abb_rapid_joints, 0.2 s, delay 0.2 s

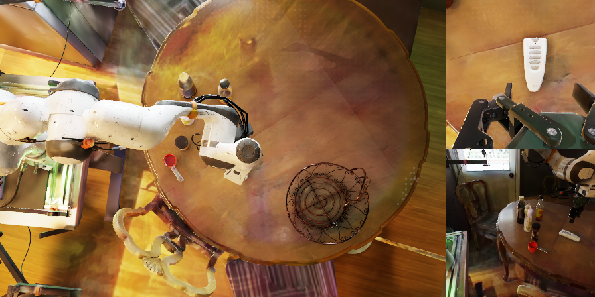R joints 10 45 -13 -80 10 124 61, 729 3 131, -2 1 -100, 92 40 -1, 88. Camera 676 -109 1444, -1 12 -99, 100 9 0
MoveAbsJ [9.9,45.5,-13.0,-79.9,10.3,124.2,61.1], vmax, fine, tool0;
g_MoveTo 87.6;

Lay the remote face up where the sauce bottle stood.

MoveAbsJ [10.5,45.5,-13.7,-80.1,10.3,124.7,60.7], vmax, fine, tool0;
